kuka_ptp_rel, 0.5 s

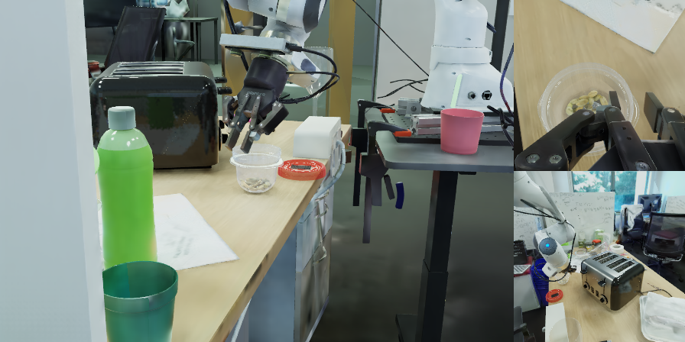R joints 35 33 6 -120 133 166 26, 467 387 77, 32 55 -77, 87 -50 0, 30. Camera 355 1415 344, 7 -95 -29, -100 -8 0

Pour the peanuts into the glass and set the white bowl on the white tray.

PTP_REL {A1 -0.40, A2 0.04, A3 0.15, A4 -0.14, A5 -0.37, A6 -0.88, A7 0.38}
GRIP(0.2)
